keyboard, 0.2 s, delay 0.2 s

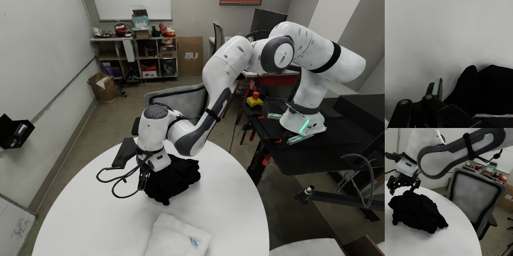R -191 596 369, -27 96 -6, -3 6 100, 88. Camera 694, 1 65 76, 100 -1 0

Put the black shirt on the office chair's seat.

> d2 s5 q1
